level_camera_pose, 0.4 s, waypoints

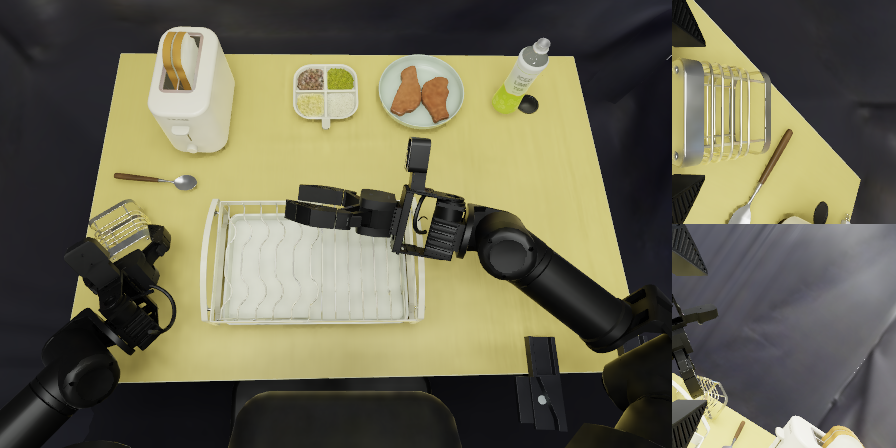R -79 604 245, -99 0 16, 9 82 57, 107. L -418 812 234, -44 65 63, 82 0 57, 108. Camera 870, 1 95 32, 100 -1 0
R480651311401500516509582557107 L396703308456565563582500557108

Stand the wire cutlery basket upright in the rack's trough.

R480651311401500516509582557108 L393707312456565562582500557108
